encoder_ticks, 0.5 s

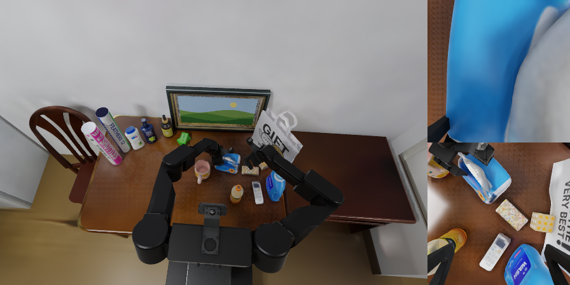R joints -64 49 70 -106 -73 -13 74, 455 -196 262, 26 22 -94, 64 -77 0, 99. L joints 66 -2 -95 33 57 -45 -39, 536 -29 58, 2 -31 -95, -99 -11 1, 74. Camera -87 -4 1350, 50 2 -87, 6 -100 1
1318,2611,2845,842,1216,1905,2893,99,2798,2030,964,2420,2702,1540,1603,74

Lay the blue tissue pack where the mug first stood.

1318,2611,2845,842,1216,1905,2893,100,2819,2004,1021,2474,2713,1542,1550,31
